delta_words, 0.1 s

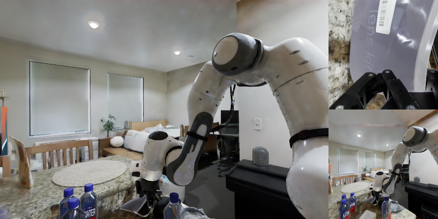R -88 408 696, -19 93 32, 74 35 -58, 39. Camera 458, 0 -1 100, 100 1 0

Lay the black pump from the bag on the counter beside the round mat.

R right 6 up 29 near 9 tipaway 3 cw 8 tipright 4 close 39
